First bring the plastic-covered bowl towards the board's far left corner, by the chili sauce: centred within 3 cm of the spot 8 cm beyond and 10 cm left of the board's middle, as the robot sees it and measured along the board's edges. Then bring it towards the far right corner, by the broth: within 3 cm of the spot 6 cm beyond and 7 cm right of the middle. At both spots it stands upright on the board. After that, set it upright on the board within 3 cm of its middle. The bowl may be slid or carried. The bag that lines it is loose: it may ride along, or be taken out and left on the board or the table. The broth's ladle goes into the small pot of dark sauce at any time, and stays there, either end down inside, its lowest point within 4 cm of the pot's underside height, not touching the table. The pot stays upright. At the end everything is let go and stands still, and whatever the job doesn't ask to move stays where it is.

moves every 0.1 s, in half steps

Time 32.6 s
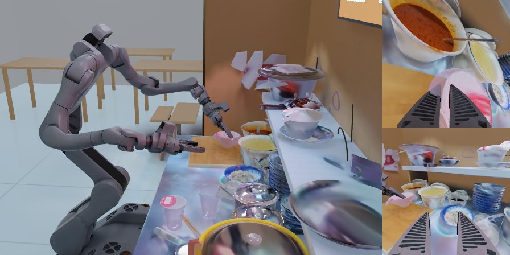C520 R513665632586529541543501410065e361652630 L560695735554567448495441419019e437626805

L505504590508500499490
L508504614510500499490
L509504604510498499490
L506504580508498497490
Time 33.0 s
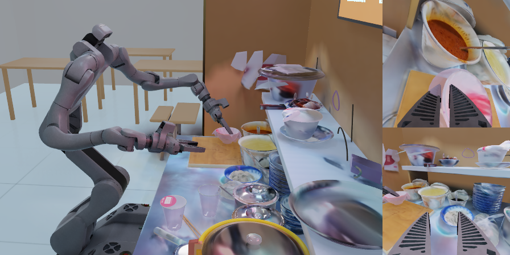C520 R513665632586529541543501410065e361652630 L562696752554569452495445416019e436620811

L503514548
L501524534
L502524520
L505518514
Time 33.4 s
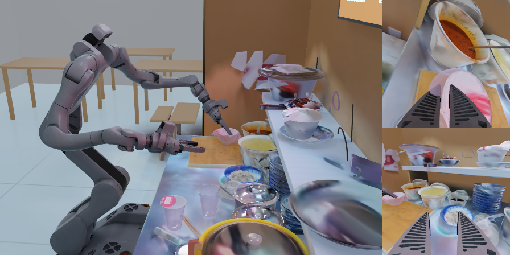C520 R513665632586529541543501410065e361652630 L561699758555569453495446416019e436618812

L505510506
L505504506
L503504506
L503504506
L502504504
L502504504
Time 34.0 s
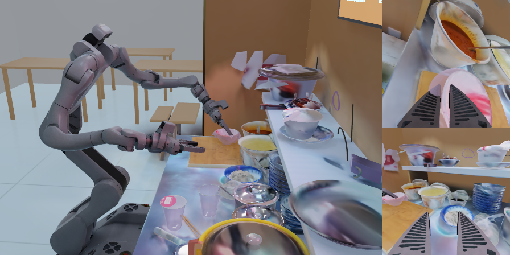C520 R513665632586529541543501410065e361652630 L562700758555569452495446416019e436618812

L500502504
L500502504
L500504504
L500502504
L498502502
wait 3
L498490496
L497476490
L489474449
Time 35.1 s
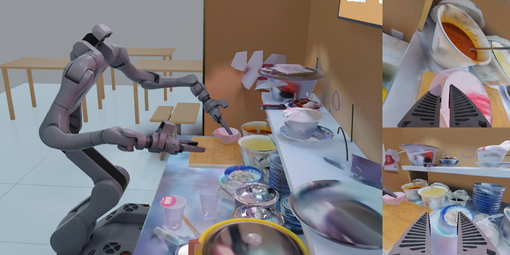C520 R513665632586529541543501410065e361652630 L562699759555570454496448415019e435618812

L485474411
L477486376
L476492362
L478492362
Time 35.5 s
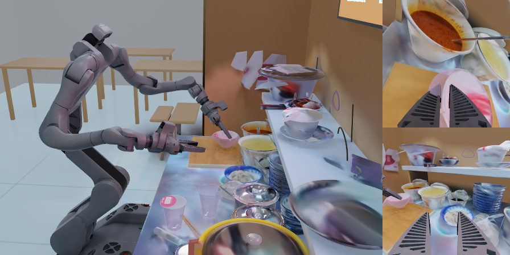C520 R513665632586529541543501410065e361652630 L558697738555570455496449414019e434627806

L479490369
L485490395
L489492417
L495502446
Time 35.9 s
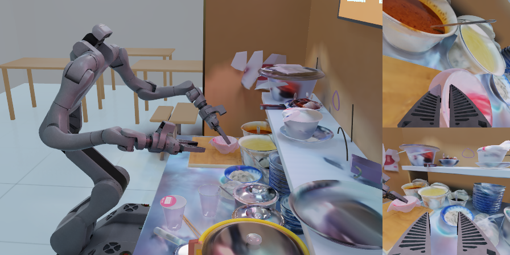C520 R513665632586529541543501410065e361652630 L555698722555570454496448415019e434633800

L496510462
L500512478
L500508484
L499506492
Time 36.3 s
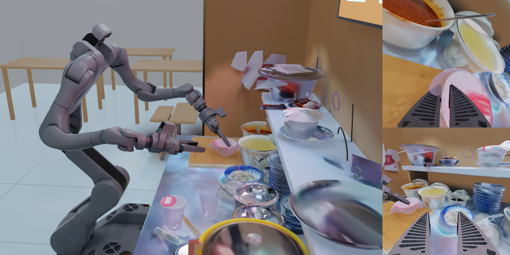C520 R513665632586529541543501410065e361652630 L555700717556569453495447416019e434635798

L497504494
L496504496
L496504496
L496504496
L496504496
L496504496
L496504496
L496504496
L496504496
L496504496
L496504496
L496504496
L492490501
L489474507
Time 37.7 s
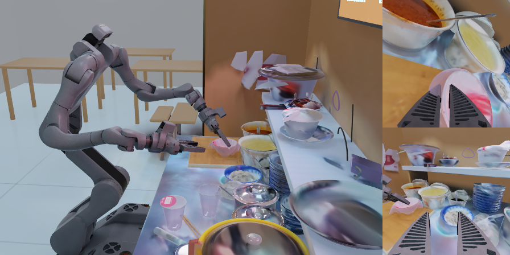C520 R513665632586529541543501410065e361652630 L555700718556569454495447415019e434635798

L468472537
L452476563
L447498568
L451506551
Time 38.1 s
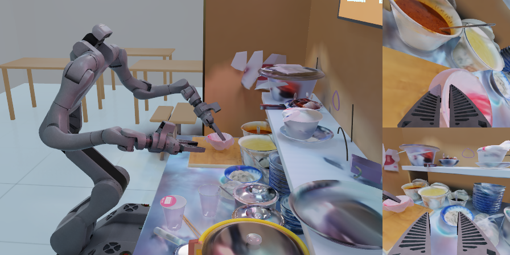C520 R513665632586529541543501410065e361652630 L548696731556569454496447415019e426633806

L465514530
L475520515
L488518505
L496512502
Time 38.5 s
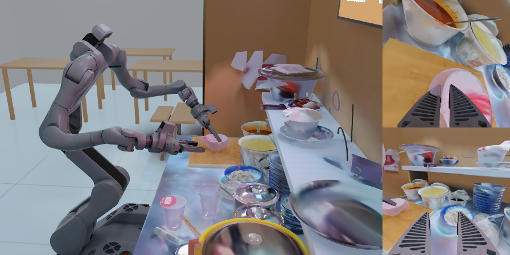C520 R513665632586529541543501410065e361652630 L544700735555569453495447415019e421633809

L500504500
hold
L498504498
L498504498
hold
L498504498
L498502498
L498504498
L498504500
L498504500
L498504498
L498502498
L498502500
L496502500500502502524
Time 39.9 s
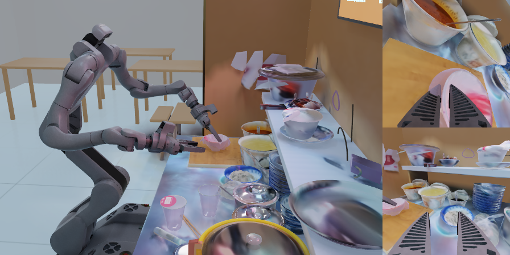C520 R513665632586529541543501410065e361652630 L544700735555569453495446416019e421632809

L496502500500502502524
L483484510500500502521
L472462517
L447444530
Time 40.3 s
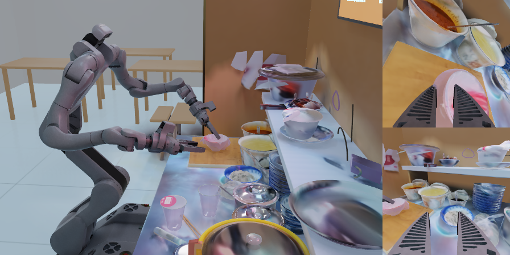C520 R513665632586529541543501410065e361652630 L541695739556569454496447416040e416631812

L430436541
L414446543507496487500
L404462540513490474500
L404486520512488477500
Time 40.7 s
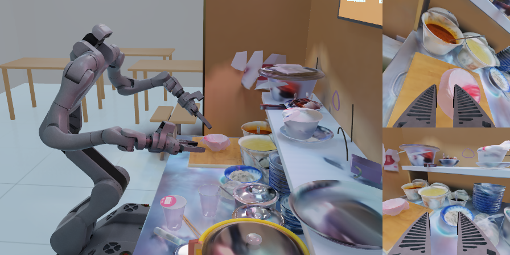C520 R513665632586529541543501410065e361652630 L528683750567564462495454412040e396630817

L414496507506490481500
L452498499501494490500
L475502491
L495498492
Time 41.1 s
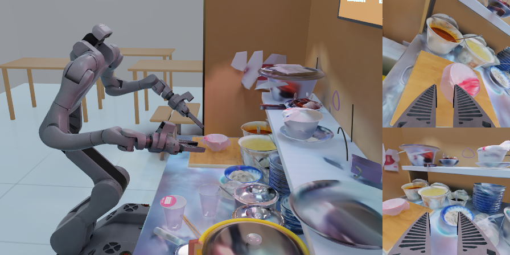C520 R513665632586529541543501410065e361652630 L519683751572561466496456410040e381630816

L499496494
L501494494
L501494494
L501494494
L501496494
L500496496
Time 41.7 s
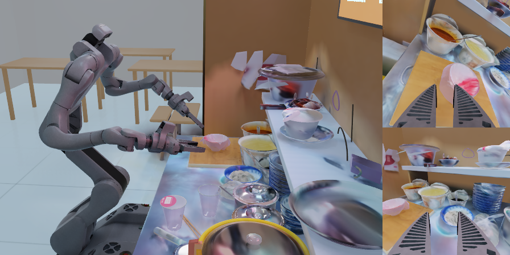C520 R513665632586529541543501410065e361652630 L519683751572561466495456410040e381631816

hold
hold
hold
hold
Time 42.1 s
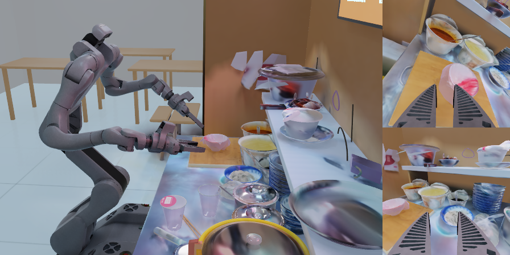C520 R513665632586529541543501410065e361652630 L519683750572561466495455411040e381631816

hold
hold
hold
hold
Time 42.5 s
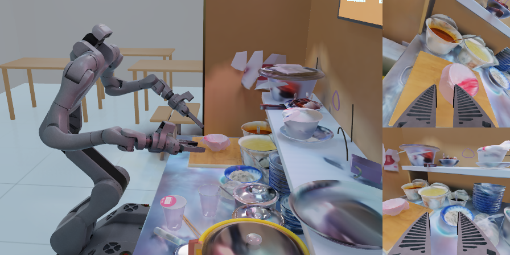C520 R513665632586529541543501410065e361652630 L519683750572561466495455411040e381631816

hold
hold
hold
hold
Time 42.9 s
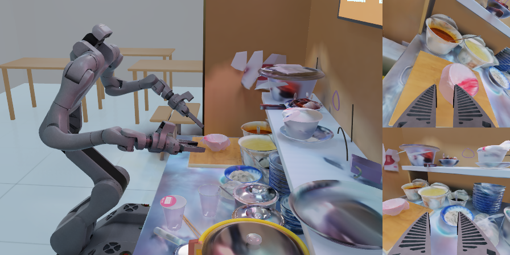C520 R513665632586529541543501410065e361652630 L519683750572561466495455411040e381631816

hold
hold
hold
hold
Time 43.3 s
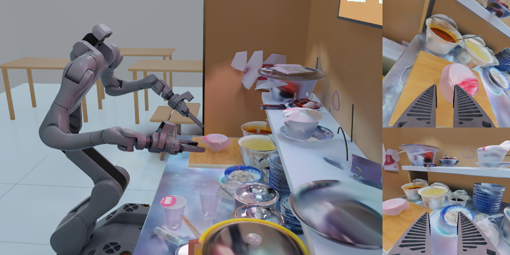C520 R513665632586529541543501410065e361652630 L519683750572561466495455411040e381631816

done
